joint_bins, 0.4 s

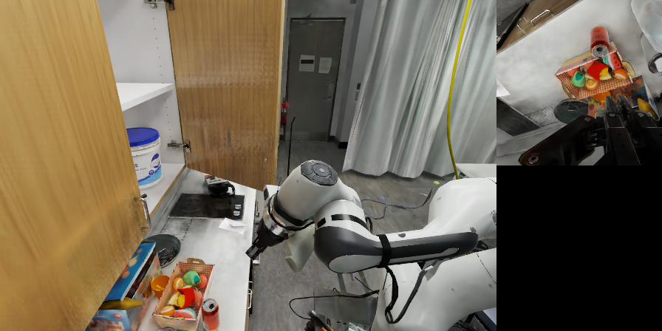R joints -9 -45 15 -144 -5 124 29, 420 19 483, 40 -21 -89, 41 91 -4, 8. Camera 328 521 1000, 19 -88 -43, -98 -21 0

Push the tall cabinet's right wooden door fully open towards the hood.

102 133 138 132 108 145 151 0
